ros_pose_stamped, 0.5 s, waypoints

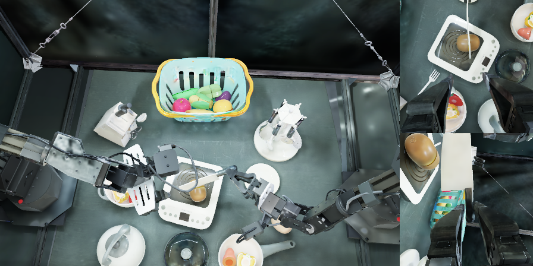R 29 -54 149, 52 85 -13, -4 18 98, 12. L -11 109 165, 17 -47 -87, -94 -34 0, 45. Camera -258 11 1020, 41 2 -91, 5 -100 0
right_pose: {position: {x: 0.0293, y: -0.0544, z: 0.1491}, orientation: {x: 0.156, y: 0.736, z: 0.621, w: 0.219}}
right_gripper: {position: 0.0125}
left_pose: {position: {x: -0.0112, y: 0.1086, z: 0.1654}, orientation: {x: 0.790, y: -0.556, z: 0.210, w: 0.149}}
left_gripper: {position: 0.0454}

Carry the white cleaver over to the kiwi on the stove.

right_pose: {position: {x: 0.0211, y: -0.0436, z: 0.1514}, orientation: {x: 0.161, y: 0.719, z: 0.638, w: 0.223}}
right_gripper: {position: 0.0000}
left_pose: {position: {x: -0.0112, y: 0.1086, z: 0.1652}, orientation: {x: 0.790, y: -0.556, z: 0.210, w: 0.148}}
left_gripper: {position: 0.0448}
